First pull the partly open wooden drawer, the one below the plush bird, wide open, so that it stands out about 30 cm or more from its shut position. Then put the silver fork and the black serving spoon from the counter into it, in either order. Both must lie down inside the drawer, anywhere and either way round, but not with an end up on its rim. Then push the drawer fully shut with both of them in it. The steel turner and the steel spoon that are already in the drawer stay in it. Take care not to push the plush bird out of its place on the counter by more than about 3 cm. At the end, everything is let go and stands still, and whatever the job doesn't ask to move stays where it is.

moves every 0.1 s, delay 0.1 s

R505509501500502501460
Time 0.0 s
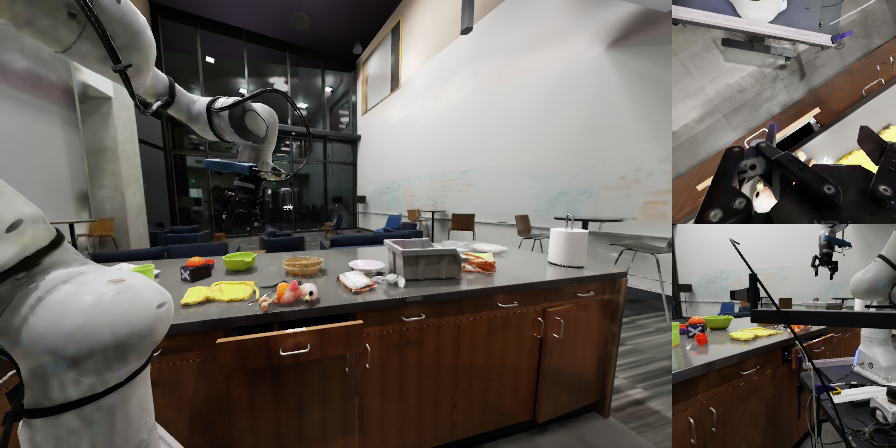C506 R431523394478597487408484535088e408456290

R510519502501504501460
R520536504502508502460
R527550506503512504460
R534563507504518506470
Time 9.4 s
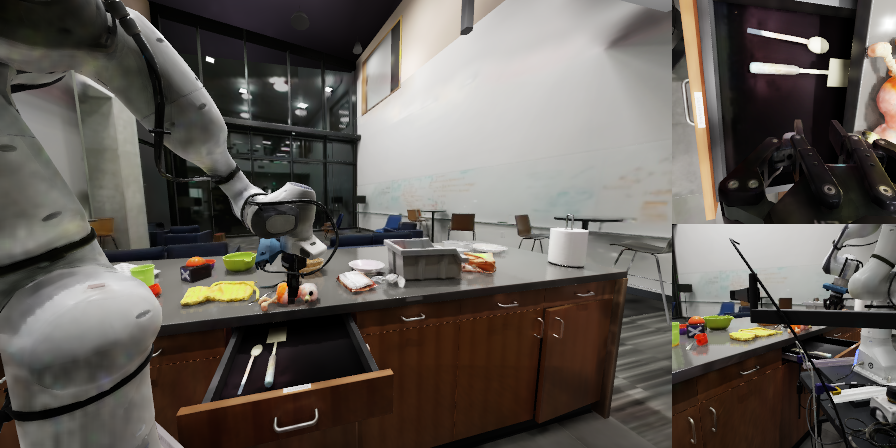C506 R462573413487597520479477595035e417452312

R473496595488503495500
R471500596488503496500
R470503599489503497500
R468508600490503497500
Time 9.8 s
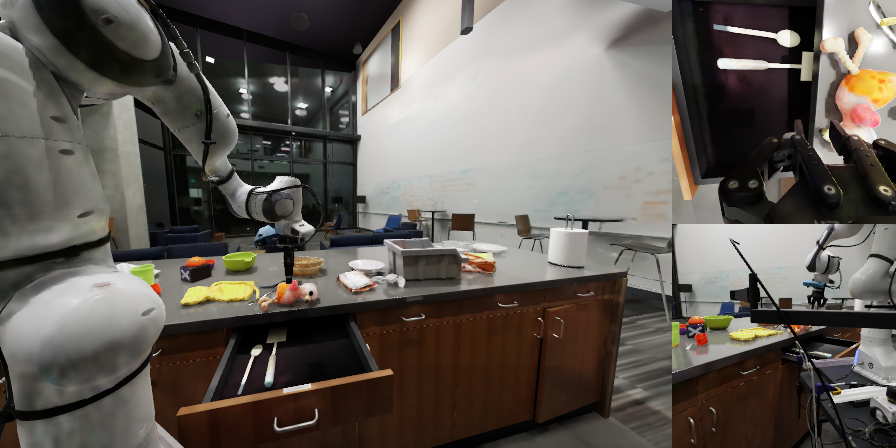C506 R455568436496599511480488597035e421453328

R466511601490503498500
R464514602491502498500
R463515603492502499500
R463522600494502500500
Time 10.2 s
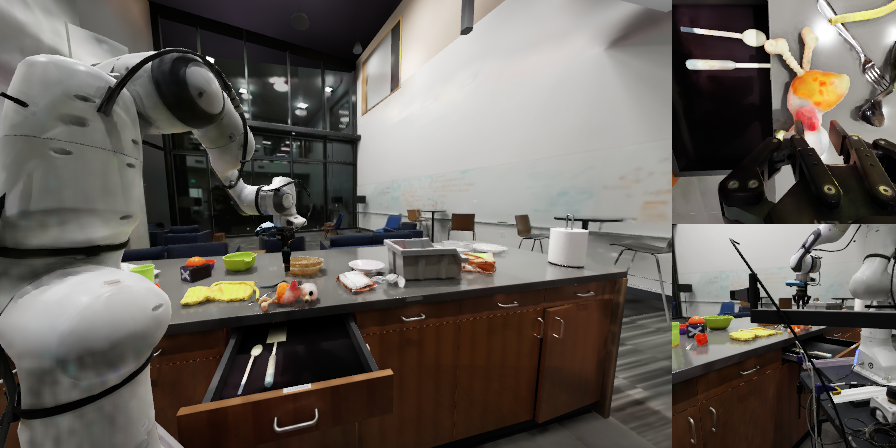C506 R448567461501600504482496598035e427459348

R464529596495501501500
R467538582496501501500
R470544571497501502500
R474543555498501502500
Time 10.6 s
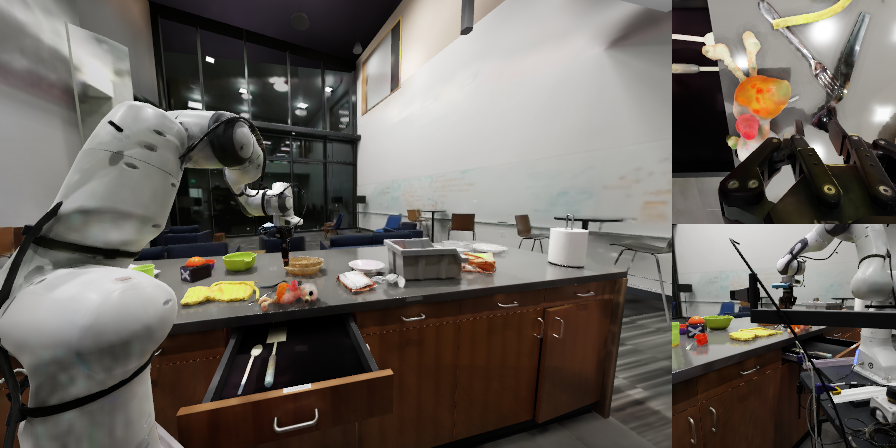C506 R442572483501600501482499598035e429471366

R477539544
R481528530
R482519521
R483513514
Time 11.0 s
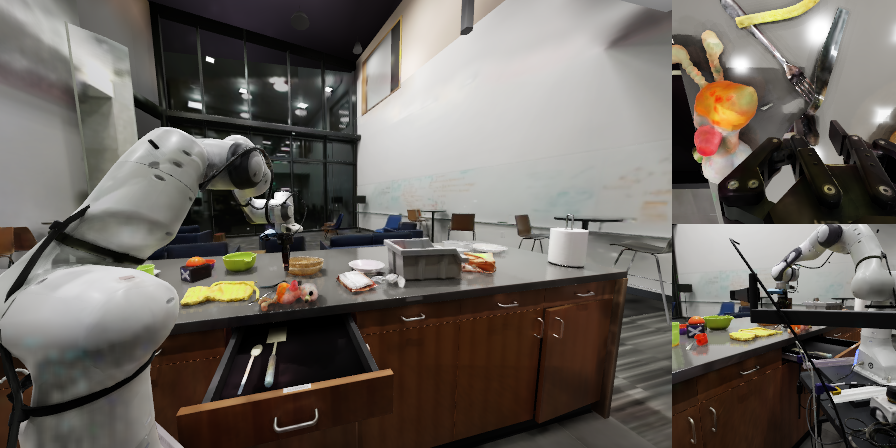C506 R441579491501600501483499599035e430479374

R483511511
R482511509
R482513508
R484513508
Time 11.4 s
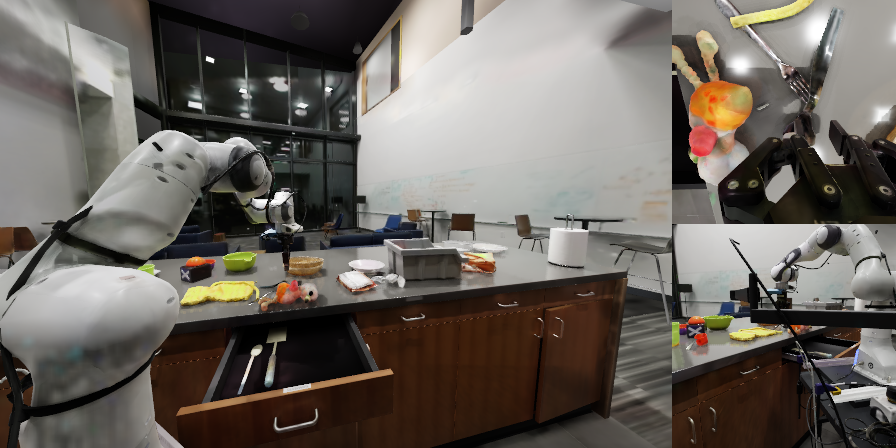C506 R439579492500600501483499599035e430481376

R490510506
R497505504
hold
R503497499
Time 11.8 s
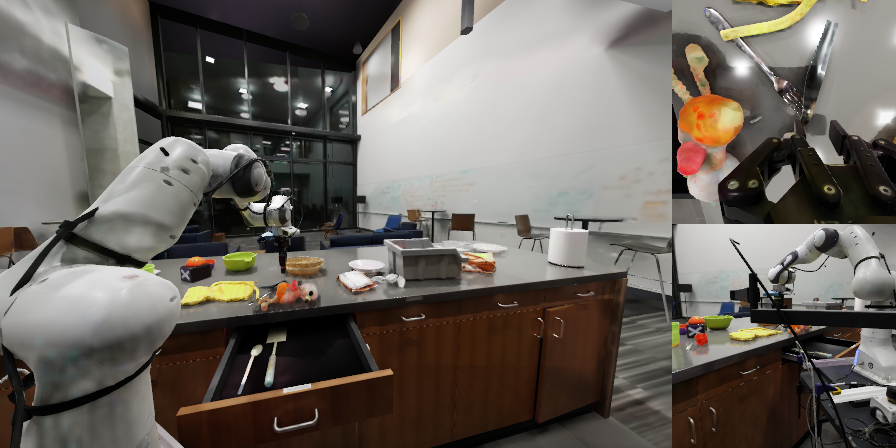C506 R436583494500600500483500599035e429483378

R501497498
R500498498
R499499497
R499499497
R499499497
R499499497
R499499497
R499499497
R499499497
R499499497
R499499497
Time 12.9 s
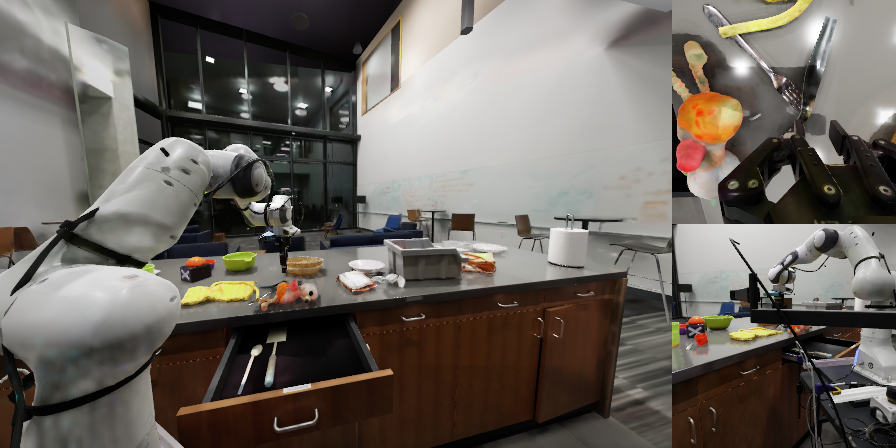C506 R437582494500600500483500599035e429483378

R499499498
hold
hold
hold
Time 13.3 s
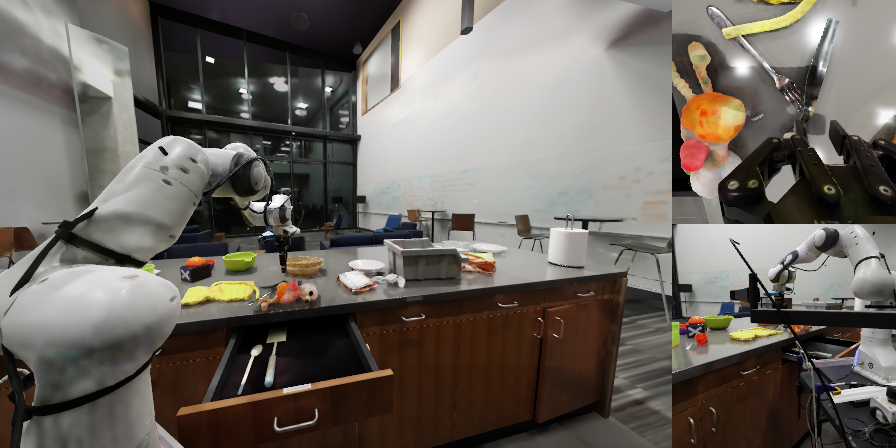C506 R437582493500600500483500599035e429482378

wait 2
R498510501500508500500
R496520500500515500500
R495529501500521500500
R495536504501523500500
